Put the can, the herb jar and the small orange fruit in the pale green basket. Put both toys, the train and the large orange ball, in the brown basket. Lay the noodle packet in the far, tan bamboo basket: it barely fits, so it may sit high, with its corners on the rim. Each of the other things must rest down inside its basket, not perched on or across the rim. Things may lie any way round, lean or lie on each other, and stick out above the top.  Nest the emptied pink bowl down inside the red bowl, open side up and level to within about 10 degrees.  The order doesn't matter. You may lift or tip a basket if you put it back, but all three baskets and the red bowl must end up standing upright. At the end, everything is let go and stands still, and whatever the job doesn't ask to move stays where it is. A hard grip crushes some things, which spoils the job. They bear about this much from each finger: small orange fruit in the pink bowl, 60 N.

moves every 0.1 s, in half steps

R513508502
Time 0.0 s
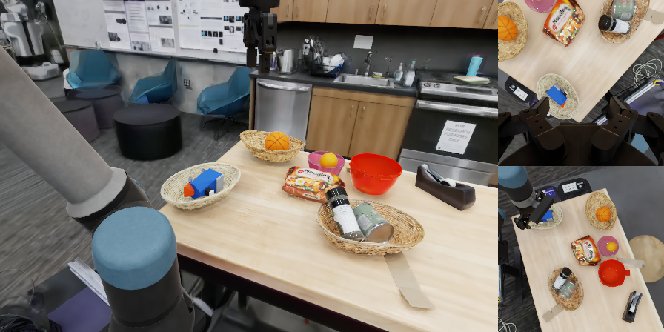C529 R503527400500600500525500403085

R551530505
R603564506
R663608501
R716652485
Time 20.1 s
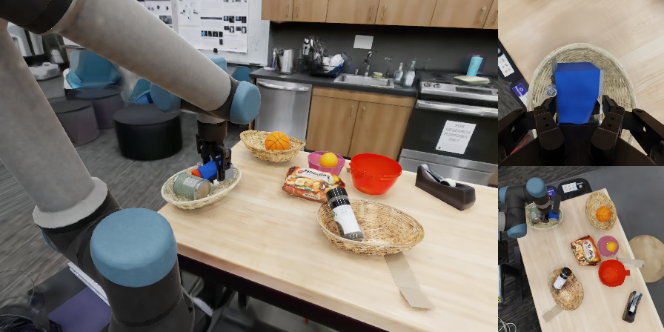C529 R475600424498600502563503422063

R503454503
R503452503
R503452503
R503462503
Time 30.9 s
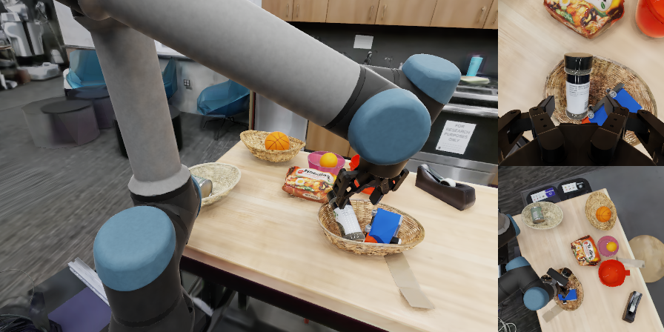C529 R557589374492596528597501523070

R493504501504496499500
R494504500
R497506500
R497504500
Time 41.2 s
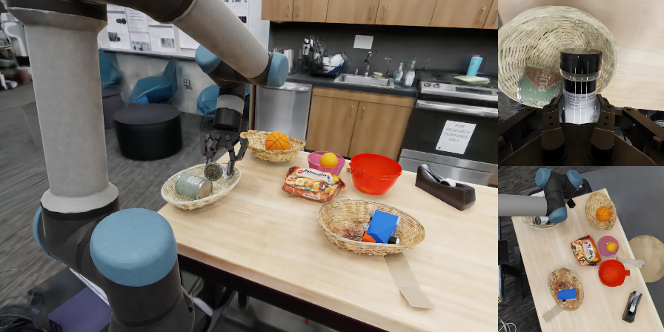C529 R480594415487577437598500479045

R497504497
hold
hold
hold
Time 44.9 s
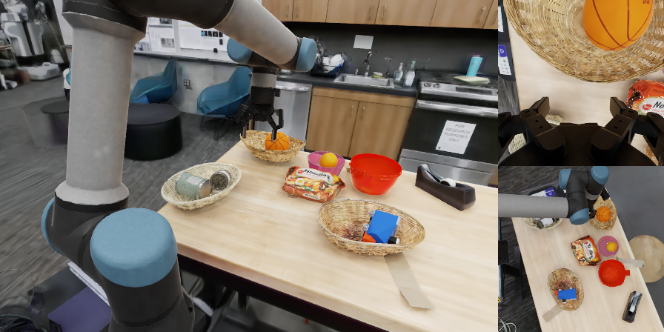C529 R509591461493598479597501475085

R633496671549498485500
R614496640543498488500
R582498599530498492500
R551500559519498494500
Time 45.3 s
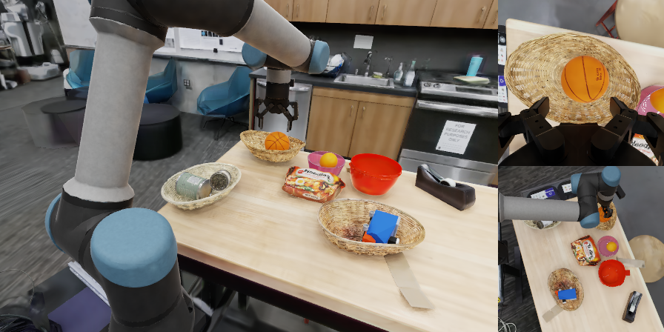C529 R522589479499600497597500476085

R528504531509500498500
R513506515
R507506507
R503508503
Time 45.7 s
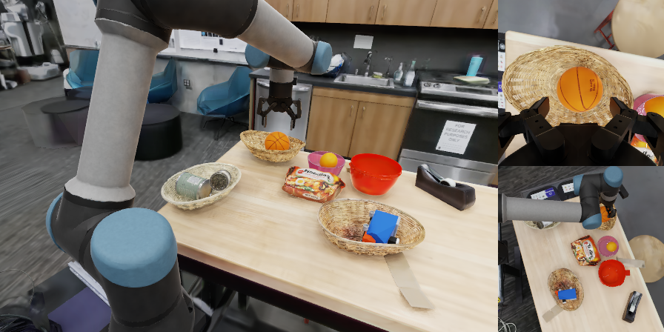C529 R525589482500600500597500476085

R501506501
R500506500
hold
hold
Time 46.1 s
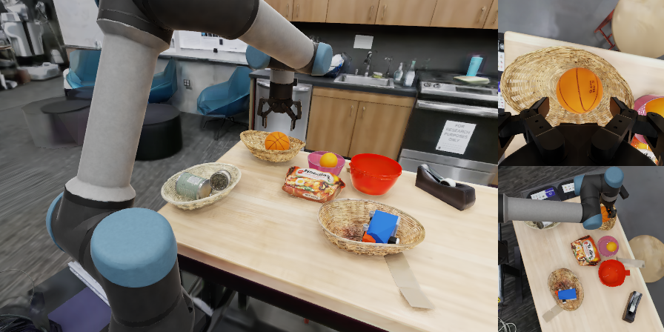C529 R525590482500600500597500476085

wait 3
R500522500
R499564499
R499586499
R499576499
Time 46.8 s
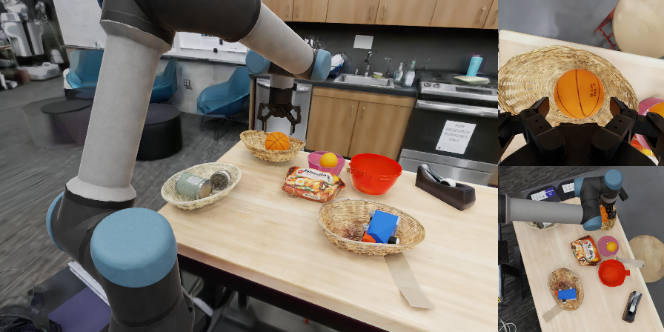C529 R525595482500600500597500476085

R497556497
R497534497
R497518497
R499510499
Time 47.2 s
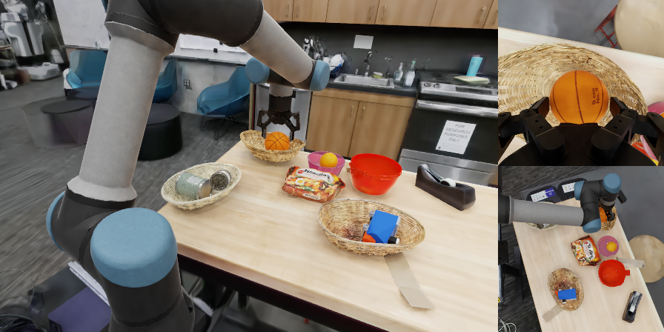C529 R525600482500600500597500476085

R499506499
R499504499
hold
hold
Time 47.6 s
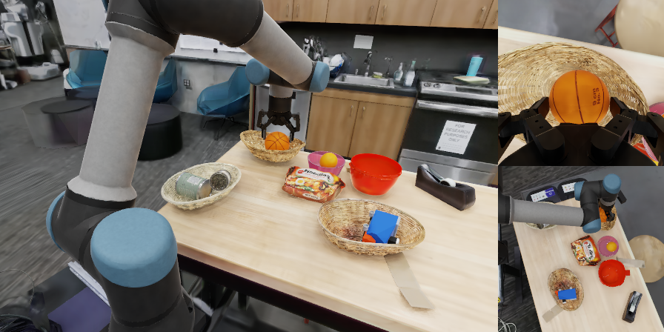C529 R525601482500600500597500476085

hold
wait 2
R500498500500500500460
R500498500500500500460
R500498500500500500460
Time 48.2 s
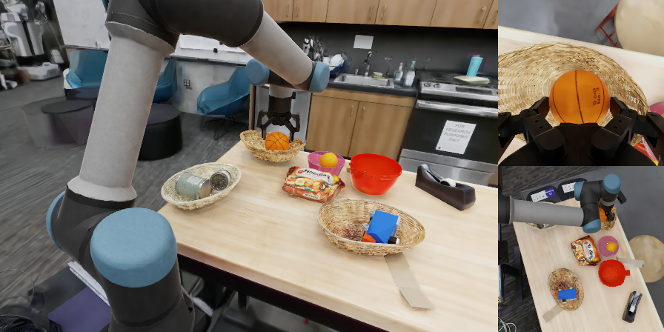C529 R525601482500600499597500476078

hold
R500498500500500500460
R500498500500500500460
R500488500500500500460
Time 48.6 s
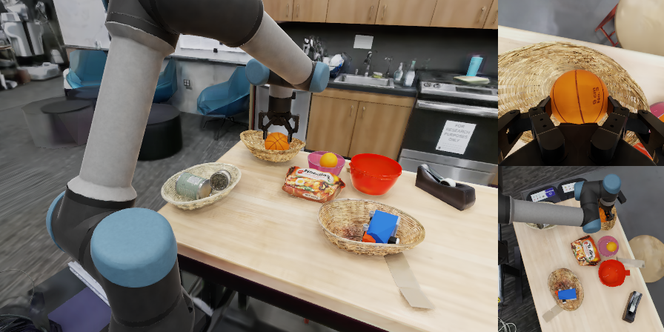C529 R525601482500600499597500476071

R500476500
R501466501
R501458501
R501454501
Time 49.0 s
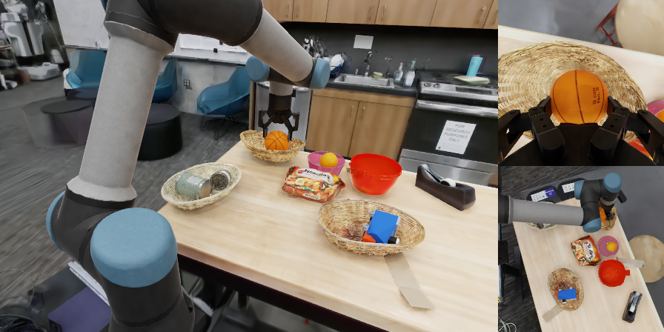C529 R525599481499600499597500476071

R503452503
R503450503
R503448503
R503448503
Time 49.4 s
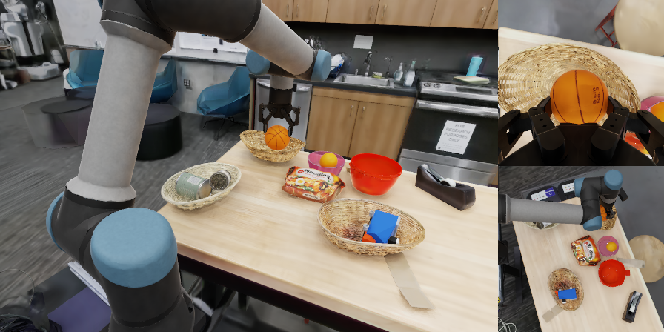C529 R525594481499600499597501476071

R501448501
R501448501
R501448501
R501448501
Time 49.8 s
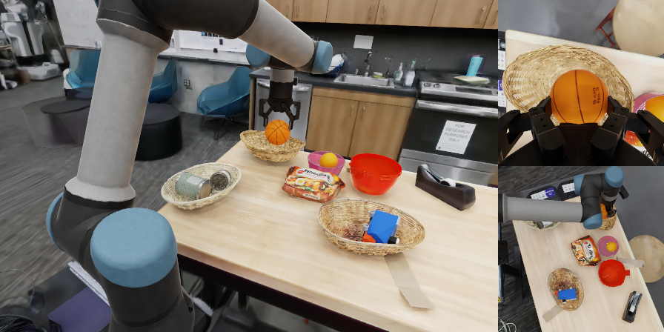C529 R525589481499600499597501476071

R503448503
R503458503
R503468503
R501478501
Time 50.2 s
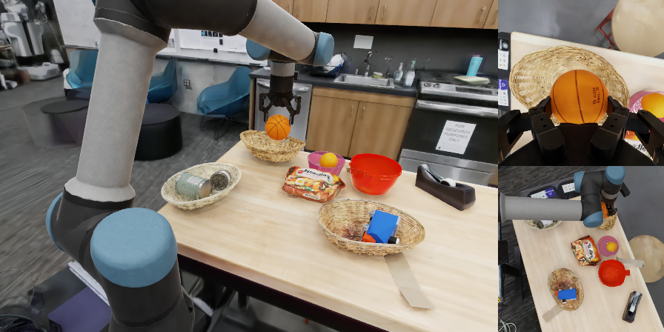C529 R525584481499600499597501476071

R501484501
R501488501
R501494501
hold
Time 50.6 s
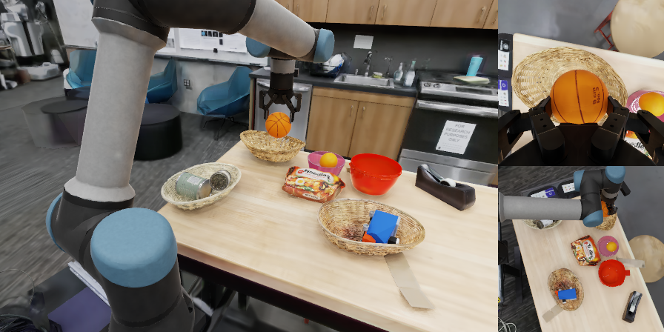C529 R525582482500600499597500476071

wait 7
R499504499
hold
R512502484500504500490
R548496440500520500490
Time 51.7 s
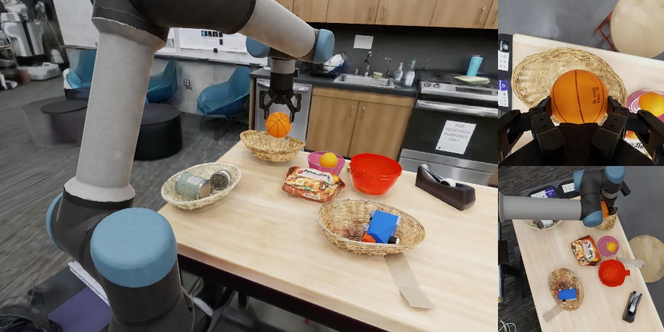C529 R525583481500600499597500476071

R597490374500542500490
R644484296500570500490
R625484319501562499490
R639486260501580499490
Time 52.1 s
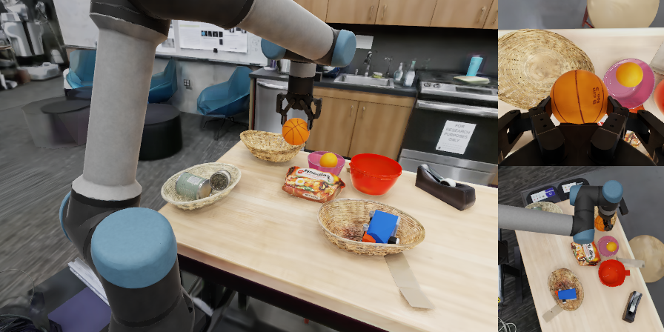C529 R539582463500600499589500455071

R598490316501562499490
R604494257501580499490
R573494312500562500490
R571500254500580500490
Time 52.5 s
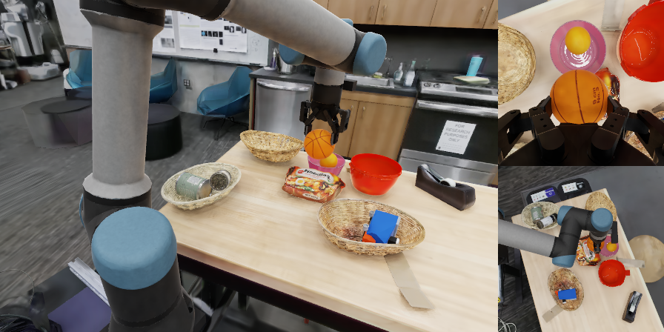C529 R552581437500600500572500431071

R556508214500594500490
R541508263500580500490
R522514245501588499490
R502520258501586499490
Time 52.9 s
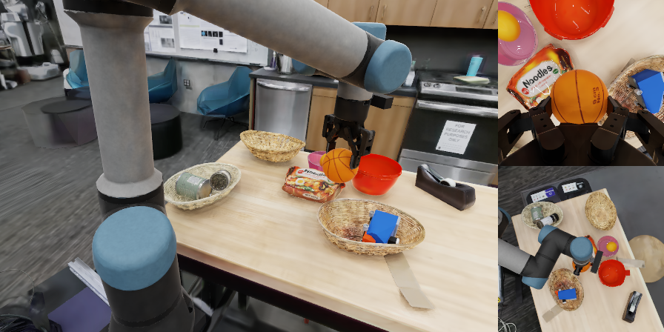C529 R558582406499600500544500410071

R489522274501582499490
R483520318500568500490
R483514377500548500490
R488508430500528500490
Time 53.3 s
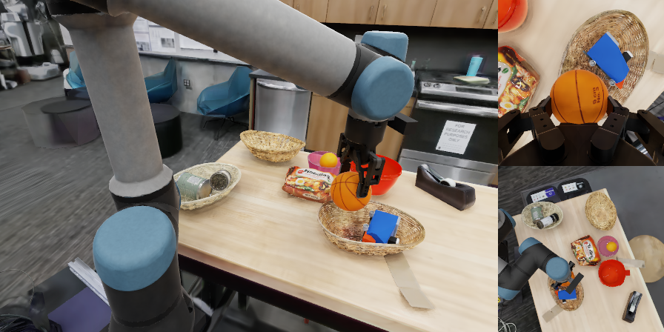C529 R556585383499600500516500401071

R493504463500514500490
R498500483499508499490
R499498493
R500498497
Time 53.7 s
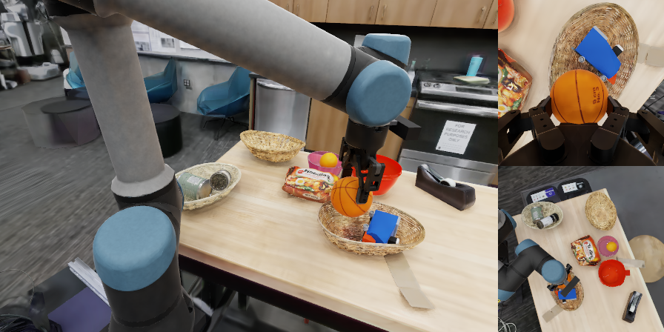C529 R556585380499600500511500401071

hold
hold
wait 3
R497528500
R489578499
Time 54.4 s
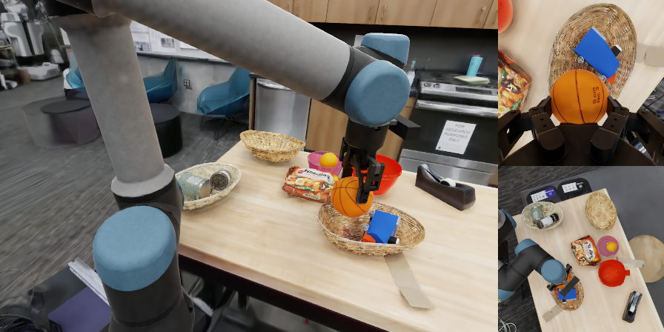C529 R556586379500600499510499401071

R483604499
R483592499
R486568499
R492540500
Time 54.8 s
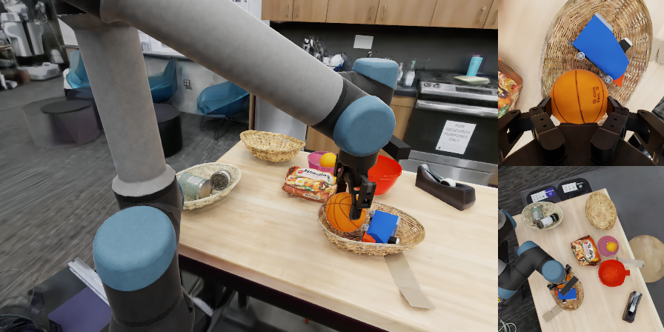C529 R554596379500600499511499401071

R494522500
R497512500
R497508500
R499506501
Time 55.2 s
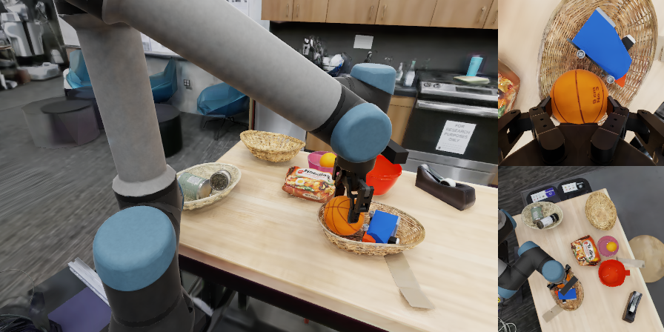C529 R553598379500600499511499401071

hold
hold
hold
hold
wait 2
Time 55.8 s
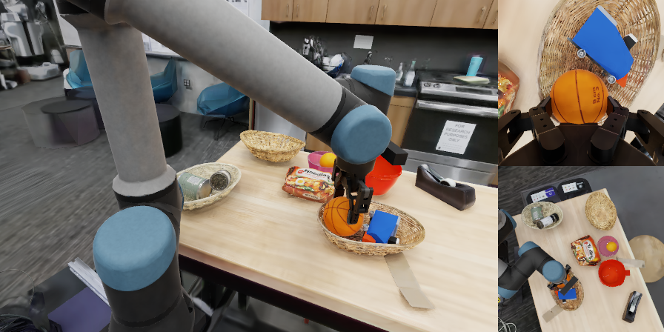C529 R553599379500600499511499401071

R501498499501500499515
R501498499501500499515
R501498499501500499515
R501496499500500500515
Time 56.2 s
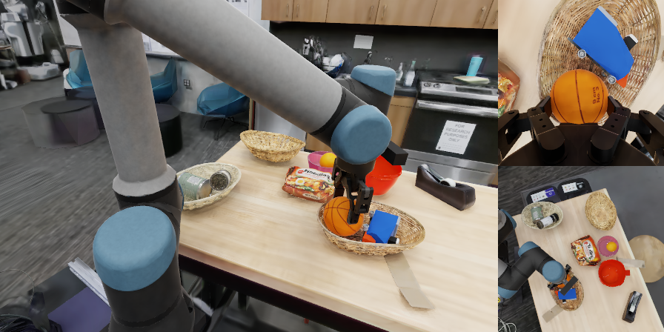C529 R553598379500600500511500401079

R500486497500500500512
R499476499
R501466499
R501460499
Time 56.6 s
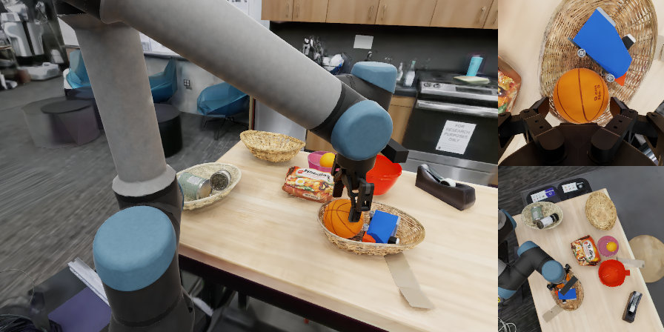C529 R553596379500600500511500401085

R503456500500500500481
R503454500500500500481
R503454500500500500481
R503454500
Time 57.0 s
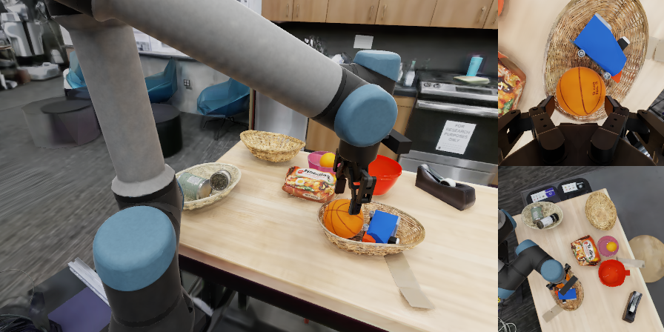C529 R553592379499600500511500401069

R503464500
R503474500
R503484500
R503490500
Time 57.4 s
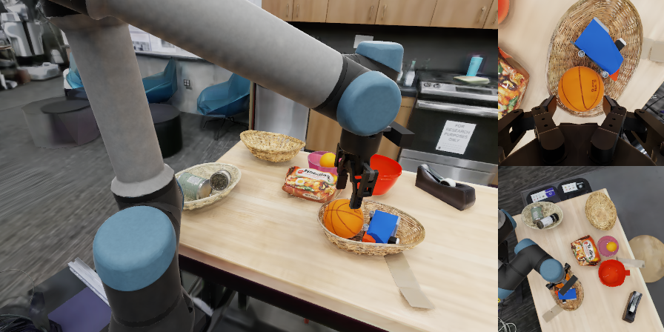C529 R553588379499600500511500401066

R501494499
hold
hold
hold
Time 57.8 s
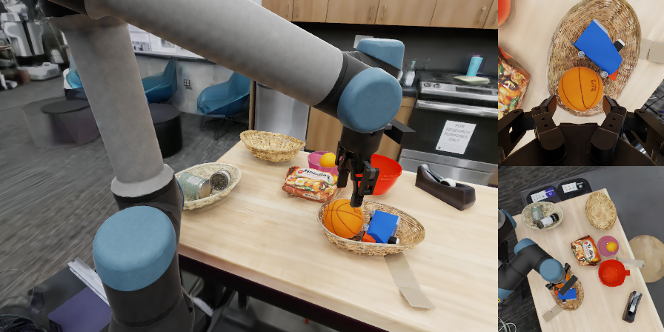C529 R553587379500600500511500401066

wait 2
R514502528500490497500
R546500601503468492500
R578504710508438482500
R571504697506442483500
R571516792510420478500
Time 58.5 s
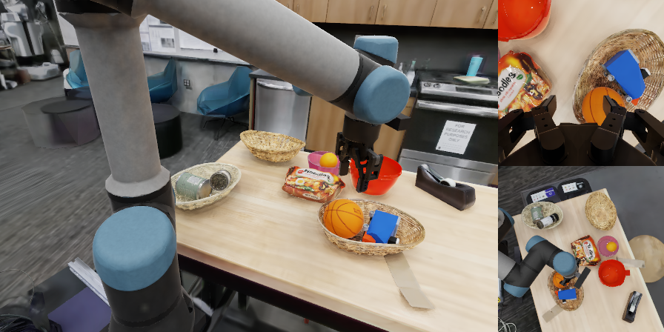C529 R561587396505600502529501404066

R546516734506438483500
R526530808511422479500
R510528740508440485500
R490538777511434485500
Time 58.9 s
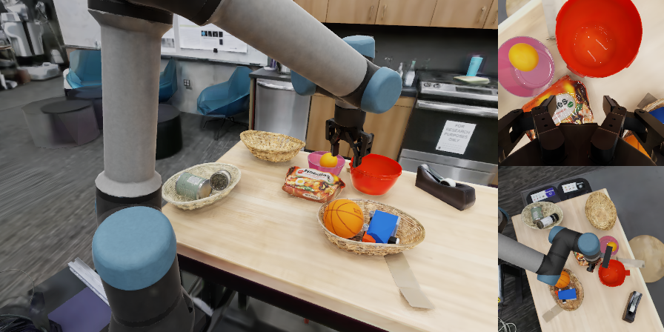C529 R566589428512599508555501417066

R483532707508450488500
R476532687508456490500
R478524628505470493500
R483518583503482497500
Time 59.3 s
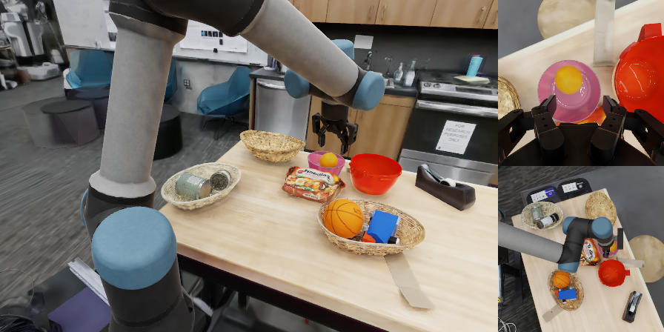C529 R564592451514598514570500429066

R489512548501490499500
R493510525
R495508513
R497506508
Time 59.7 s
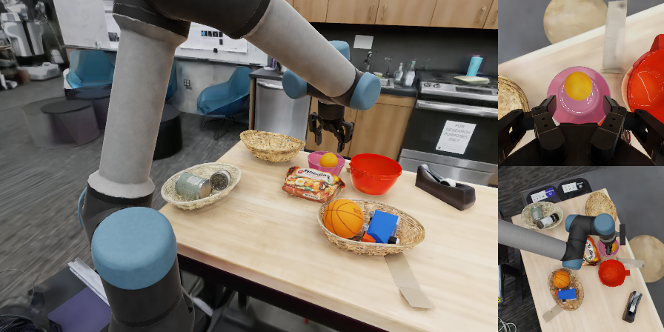C529 R563593455514598515572500431066

R498504504
R499504501
hold
hold
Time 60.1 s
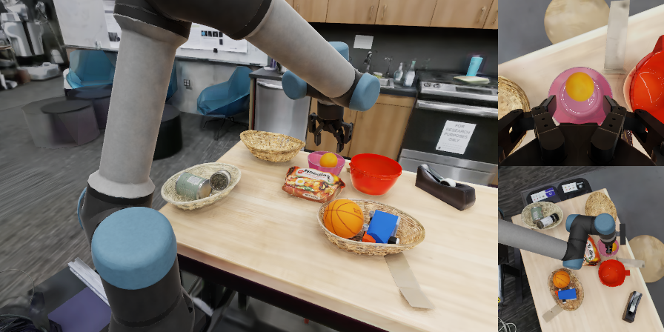C529 R563594455514598515572500431066

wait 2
R506528503500494500500
R514582512500484500500
R516608515500480500500
R514596512500482500500
R508570506500488500500
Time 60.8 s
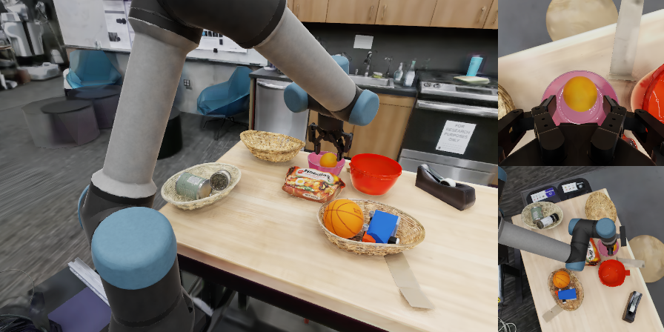C529 R564604457513598516577500436066

R504542502500494500500
R501522499
R500512497
R500508497
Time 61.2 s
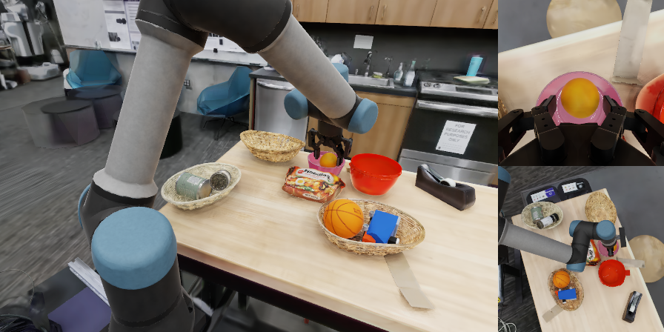C529 R565607458513598517578500438066

R500506497
hold
hold
hold
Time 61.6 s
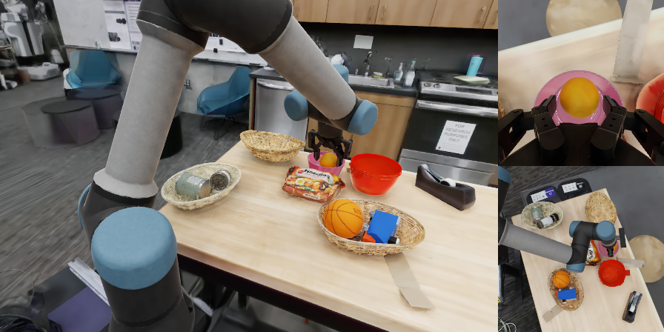C529 R565608457513598516578500438066

hold
hold
R499498501500500500486
R499496501500500500486
R499496501500500500486
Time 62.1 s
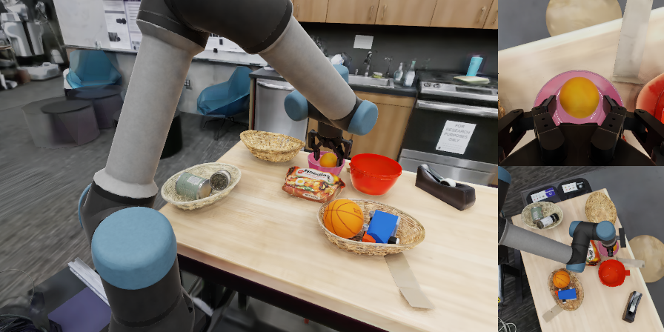C529 R565608457513598516578500438066

hold
R501486501
R501474501
R501464501
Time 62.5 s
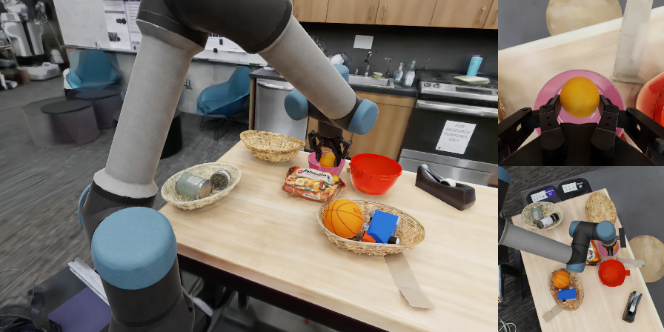C529 R565608457512598516578500438052

R501456501
R501452501
R503450503
R503448503
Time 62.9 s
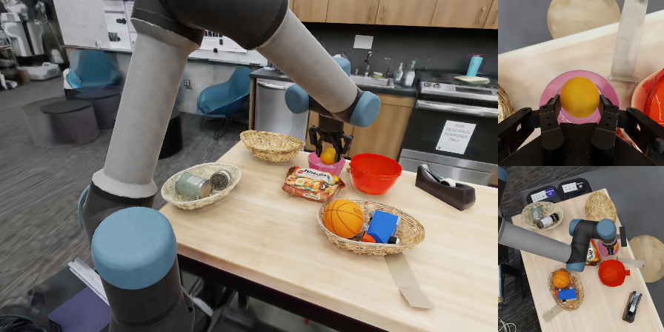C529 R564603457512598516578500438052

R503448503
R503448503
R503448503
R503446503
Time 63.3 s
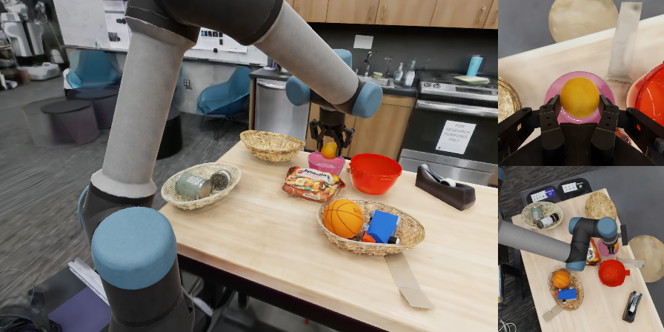C529 R564598457512598516578500438052

R503446503
R503458503
R501468501
R501478501
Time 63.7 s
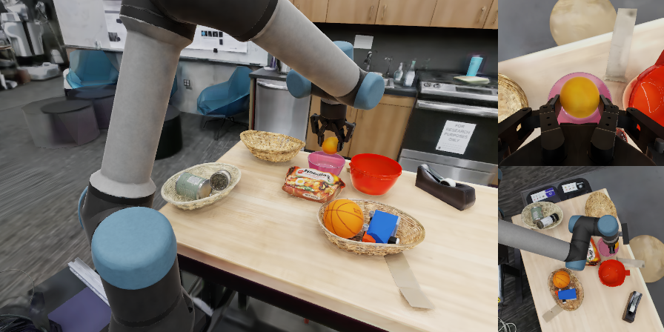C529 R565594457512598516578500438052

R501484501
R503488503
R503488503
R503490503
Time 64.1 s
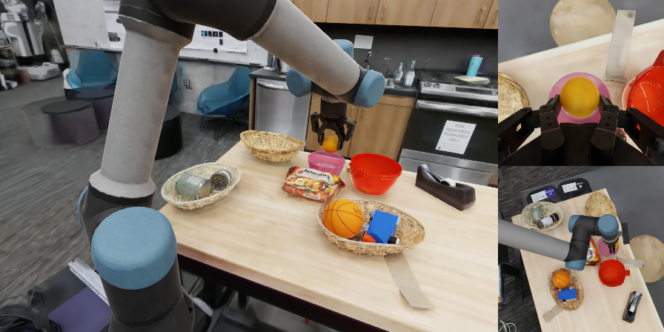C529 R565592457512598516578500438052

R501492501
R501496501
hold
hold
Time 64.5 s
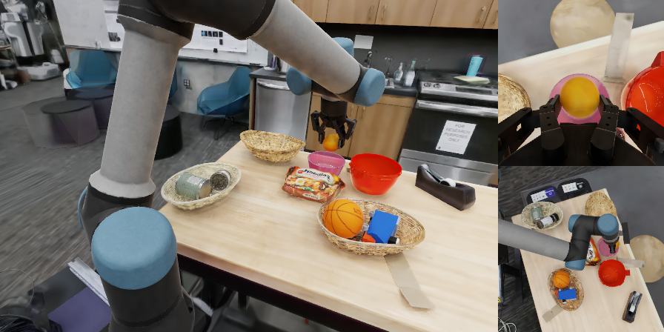C529 R565591457513598516578500438052

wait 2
R497502500
R493502501499504501500
R483500502500508503500
R473498503498512504500
R460496504498518507500
R447494505498524507500
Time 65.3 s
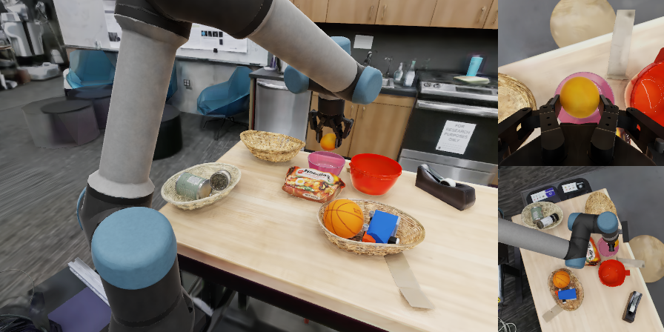C529 R562591458512598516575501434052

R435494505497530508500
R423492505497536508500
R413492503497540511500
R404490501497544511500
